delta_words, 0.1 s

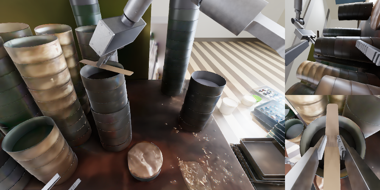R -137 205 434, -57 77 28, 47 3 88, 21. L -207 424 142, 59 -29 75, 18 96 23, 92. Base. Head -4 39. Camera 634, 0 63 78, 100 -1 0

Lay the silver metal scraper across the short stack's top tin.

R left 1 down 6 away 1 close 4 L right 0 B500500500
